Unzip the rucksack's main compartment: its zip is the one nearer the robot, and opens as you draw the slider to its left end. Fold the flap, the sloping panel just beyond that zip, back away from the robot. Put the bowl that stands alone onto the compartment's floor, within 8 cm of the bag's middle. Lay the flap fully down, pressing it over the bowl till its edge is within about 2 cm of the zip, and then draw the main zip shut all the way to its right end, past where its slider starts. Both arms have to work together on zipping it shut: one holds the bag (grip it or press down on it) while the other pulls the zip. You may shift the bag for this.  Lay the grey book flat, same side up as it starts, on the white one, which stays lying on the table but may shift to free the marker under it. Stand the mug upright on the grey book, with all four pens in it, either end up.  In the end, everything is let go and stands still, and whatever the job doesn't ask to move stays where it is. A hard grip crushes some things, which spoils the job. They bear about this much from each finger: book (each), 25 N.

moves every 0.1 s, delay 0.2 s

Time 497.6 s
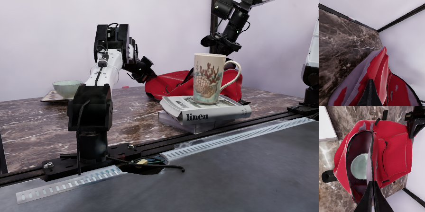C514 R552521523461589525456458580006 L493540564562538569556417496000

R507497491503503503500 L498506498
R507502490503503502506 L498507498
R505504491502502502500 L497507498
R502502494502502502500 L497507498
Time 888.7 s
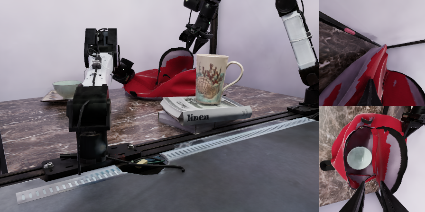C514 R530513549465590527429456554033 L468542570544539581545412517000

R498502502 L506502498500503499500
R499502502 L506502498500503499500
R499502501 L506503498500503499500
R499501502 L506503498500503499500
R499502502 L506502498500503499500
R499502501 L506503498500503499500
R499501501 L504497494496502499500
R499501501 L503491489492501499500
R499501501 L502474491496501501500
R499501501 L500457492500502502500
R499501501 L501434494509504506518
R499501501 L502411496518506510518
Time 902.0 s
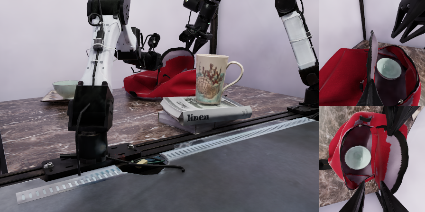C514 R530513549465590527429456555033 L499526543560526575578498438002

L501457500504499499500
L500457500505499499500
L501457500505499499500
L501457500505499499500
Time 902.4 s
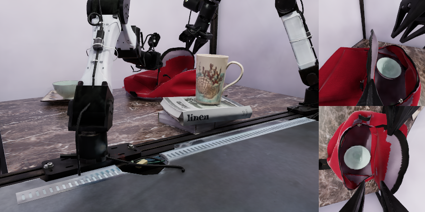C514 R530513549465590527429456555033 L499526543560528575578497438002

L501457500505499499500
L500458500506499499500
L501463501507499499500
L500472503507499499500
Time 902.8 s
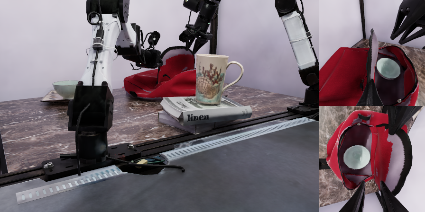C514 R530513549465590527429456555033 L499521542561529574578496438002

L500482505506499499500
L500488505506499499500
L500491505505499500500
L500491505505499500500
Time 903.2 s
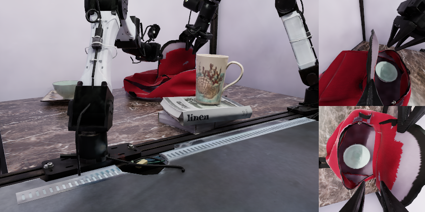C514 R530513549465590527429456555033 L499518542561527575578496438001

L500492505505499500500
L499492504505499500500
L499495504504499500500
L498498503
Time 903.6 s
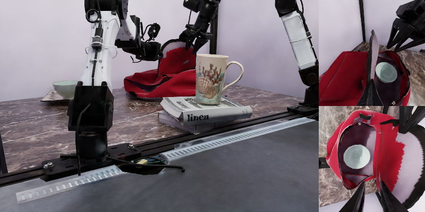C514 R530513549465590527429456555033 L500516542561525575578498437001

L497501502
L497504501
L497505501
L497505501
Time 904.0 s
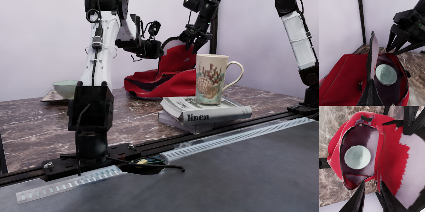C514 R530513549465590527429456555033 L500514543561522576578499437001

L497505501
L498505501
L498505500
L498505500
R491509503498504504491 L498506500495500497500
R482517505496508507491 L498507499491501493500
R479529505494509506482 L498507500490501491500
R481542502491508503483 L497509501489501490500
R486547499490505501486 L496512501489502491500
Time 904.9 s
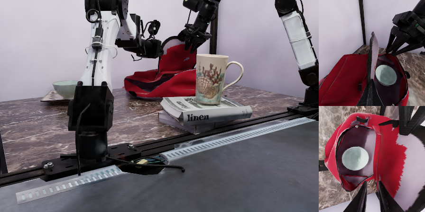C514 R527514550462588528434453558021 L500512543561521576578497438001

R489545498490503501490 L495516502489502492500
R492540499490503502494 L495519502489502492500
R493538501490503502500 L494522503489502493500
R495539502490503501500 L494523503489502494500
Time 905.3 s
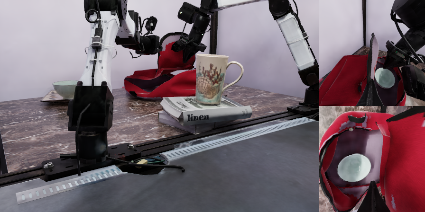C514 R523526550464590523435458564000 L498509544562519576578490439001

R498541504491504500500 L493523504490502494500
R501540504492503499500 L495523503491502496500
R503537503494503498500 L496523501492502497500
R503531502495502499500 L497523500493502498500
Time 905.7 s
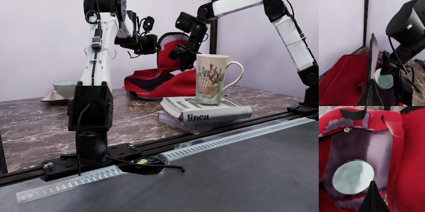C514 R522536551464592518437462568000 L497509546563519575578484439001

R503528502497501499500 L498523500493501498500
R503526501497501499500 L498523500493501499500
R503526501497501499500 L498523499493502499500
R504527500496501498500 L498523499493501499500
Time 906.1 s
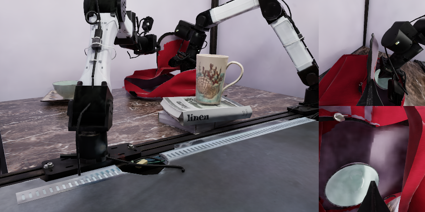C514 R522543551466592517437464569000 L497509546563519575577483439001

R506526499496501497500 L499523499494501499500
R506523499496501497500 L499521498494501500500
R507519499496501498500 L500519498495501501500
R507518499496501498500 L500515497495500501500
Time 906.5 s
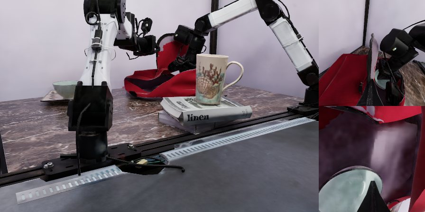C514 R522547551467593516437466569000 L496511546564519574576480439001

R507519498496501498500 L500512497496500501500
R507520498496500498500 L501510497496500501500
R508521497496500498500 L500510497496500501500
R507519498496500498500 L501510497496500501500
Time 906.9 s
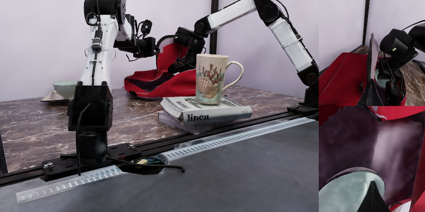C514 R522549551468593516437466570000 L496512546565519574576480439001

R506516498496500498500 L500509497496500501500
R505513499497500499500 L500508497497500500500
R505511499497500499500 L500506498
R505509499497500499500 L501503499
